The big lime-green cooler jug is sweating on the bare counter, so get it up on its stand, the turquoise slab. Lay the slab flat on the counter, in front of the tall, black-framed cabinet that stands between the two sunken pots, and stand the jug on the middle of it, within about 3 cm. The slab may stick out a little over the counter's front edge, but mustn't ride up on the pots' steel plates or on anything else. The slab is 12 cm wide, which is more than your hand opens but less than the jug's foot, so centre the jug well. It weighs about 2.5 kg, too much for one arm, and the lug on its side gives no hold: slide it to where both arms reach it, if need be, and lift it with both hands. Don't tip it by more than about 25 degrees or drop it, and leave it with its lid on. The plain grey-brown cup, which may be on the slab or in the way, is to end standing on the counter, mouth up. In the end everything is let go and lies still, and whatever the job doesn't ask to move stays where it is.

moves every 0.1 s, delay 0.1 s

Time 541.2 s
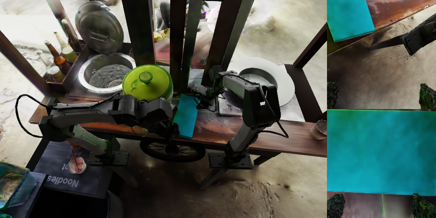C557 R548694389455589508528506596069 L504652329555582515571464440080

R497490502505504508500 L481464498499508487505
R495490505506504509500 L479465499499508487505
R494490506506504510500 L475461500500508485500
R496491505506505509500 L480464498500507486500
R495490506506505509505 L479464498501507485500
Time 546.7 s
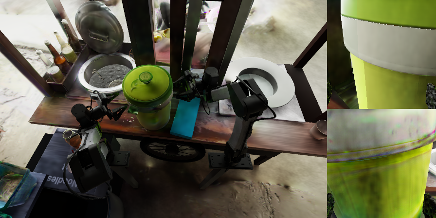C557 R511663389402501482482511598089 L451658374584497554554497416093

R495488502505500503500 L513496490501509501500
R495487502505500503500 L512496491501509500500
R496487502505500503500 L511497491500509500500
R497489502504501502500 L509497492500508500500
R499491502504502502500 L506495492503506501500
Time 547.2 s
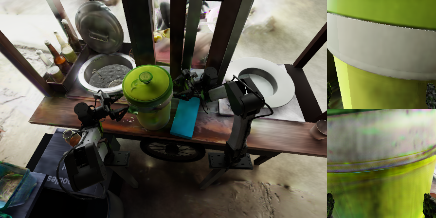C557 R509661389402500478478509597089 L454659373588497547547492412093

R500492503503502502500 L504495493504505502500
R501493503503503502500 L504495493504504502500
R501493503503503502500 L504495493505504502500
R501493503503503502500 L504495493505504502500
R501495503502503501500 L503496494504503502500
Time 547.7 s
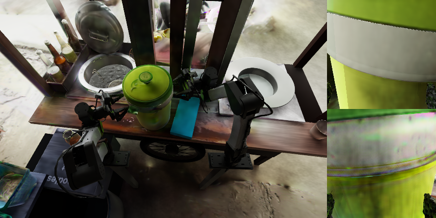C557 R508660388403500478478507597089 L455658372589497546545493411093

R501496503 L502497495503503502500
R500497503 L501499497
R500497503
R500497503
R501498502 L499498501
